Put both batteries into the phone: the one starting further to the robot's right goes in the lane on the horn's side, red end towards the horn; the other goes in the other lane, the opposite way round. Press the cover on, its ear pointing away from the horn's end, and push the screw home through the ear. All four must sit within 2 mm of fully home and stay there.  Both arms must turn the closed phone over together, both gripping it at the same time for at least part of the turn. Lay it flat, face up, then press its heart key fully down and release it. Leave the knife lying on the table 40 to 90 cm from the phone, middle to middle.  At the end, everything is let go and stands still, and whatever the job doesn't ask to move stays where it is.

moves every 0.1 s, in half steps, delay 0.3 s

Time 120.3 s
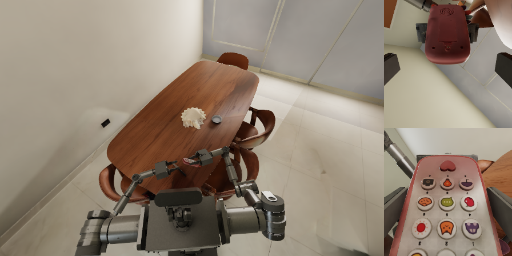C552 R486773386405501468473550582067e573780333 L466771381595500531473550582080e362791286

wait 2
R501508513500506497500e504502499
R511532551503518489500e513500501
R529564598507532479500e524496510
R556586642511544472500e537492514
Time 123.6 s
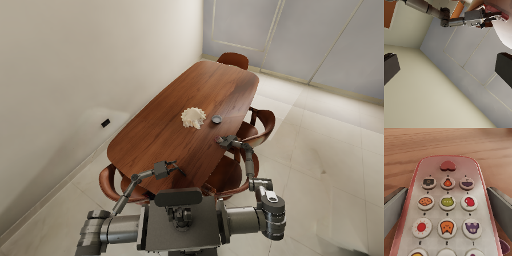C552 R556818464442557559571500570067e596774339 L465771380595501531472550582080e361791286

R499506499
R500506500
R499506501
R499504501
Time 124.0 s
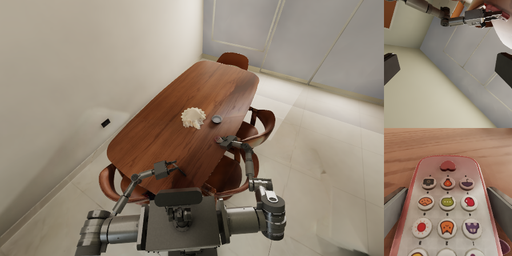C552 R556819464442557559571499571067e596774339 L465771380595501531472550582080e361791286

R500500500
R500500500
hold
hold
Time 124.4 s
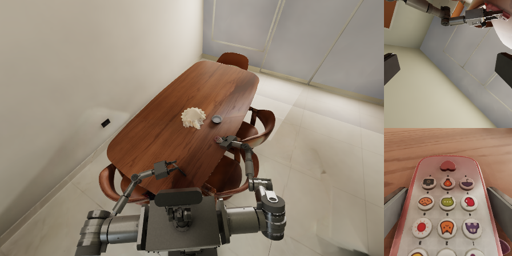C552 R556820464442556559571500570067e596774339 L465771380595501531472550582080e361791286

R500500500500500500514
R500500500500500500513
hold
hold
hold
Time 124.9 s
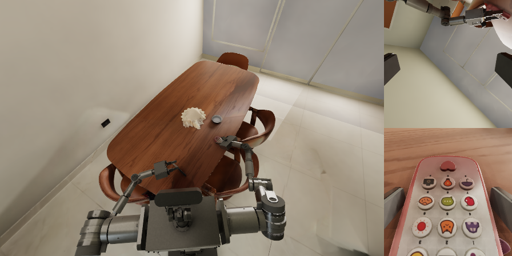C552 R556820464442556559571500570077e596774339 L465771380595501531472550582080e361791286

hold
R493480507
R487462513
R480456523
R474458528
R482472518
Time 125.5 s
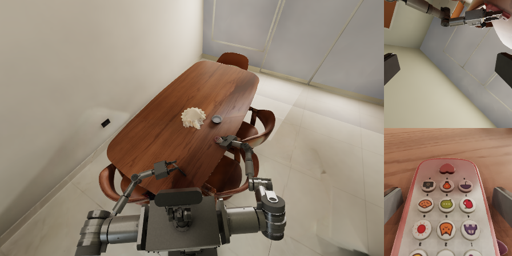C552 R555818465442557559571500570079e596773340 L465771380595501531472550582080e361791286

R494490506
hold
hold
R497502500500500500460
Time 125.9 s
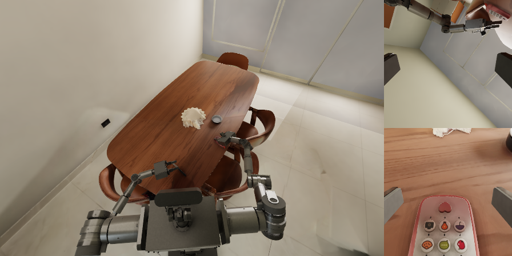C552 R552811470442556559571500570079e594770344 L465771380595501531472550582080e361791286

R497504500500500500460
R496504501500500500460
R497504503500500500460
R496504501500500500472
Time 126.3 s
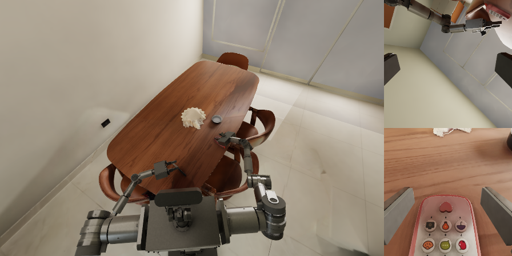C552 R552811469442556559571500570051e594770344 L465771380595501531472550582080e361791286

R497504503500500500493
R496504501
R496502501
R496502501
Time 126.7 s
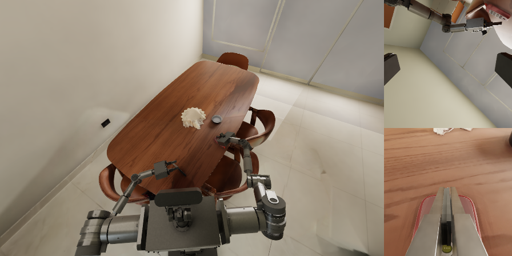C552 R551812470442556559571500570000e593770344 L465771380595501531472550582080e361791286

R497504500
R499502501
R499504501
R500504500
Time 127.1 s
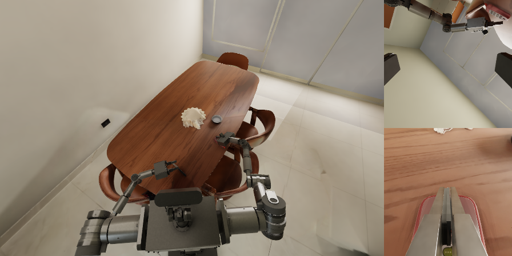C552 R550813470442556559571500570000e593770344 L465771380595501531472550582080e361791286

R500504500
R500506500
R500506500
R500506500
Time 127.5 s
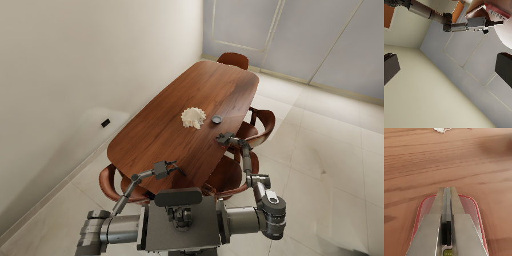C552 R550814470442556559571500570000e593770345 L465771380595501531472550582080e361791286

R499504501
R500504500
R500504500
R500506500
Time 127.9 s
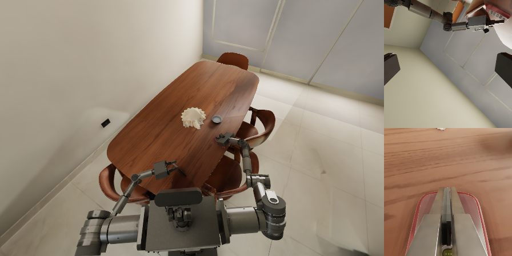C552 R550815470442556559571500570000e592770345 L465771380595501531472550582080e361791286

R500506500
R500506500
R500500500
R500500500
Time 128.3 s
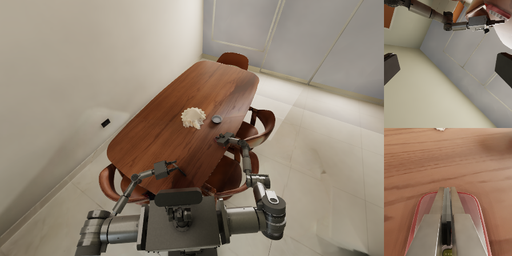C552 R550815470442556559571500570000e592770345 L465771380595501531472550582080e361791286

hold
hold
R500482500
R500462500
R516436485500500500540
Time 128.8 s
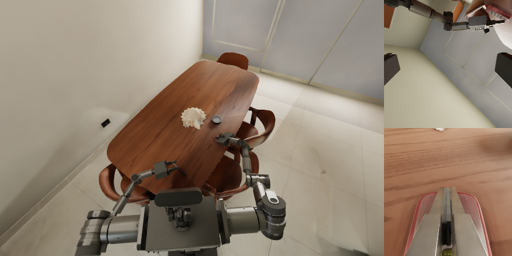C552 R550815471442556559571500570000e592770345 L465771380595501531472550582080e361791286

R531416469500500500540
R541414465503500497531
R541416465503500497508
R526452480
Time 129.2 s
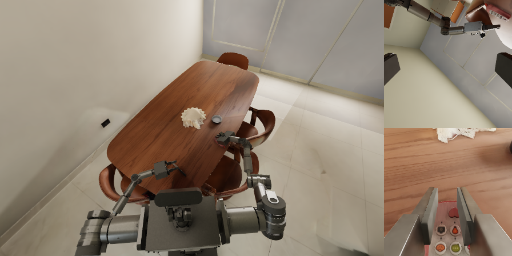C552 R550805468441556558571501570028e595771344 L465771380595501531472550582080e361791286

R511488497
hold
hold
hold
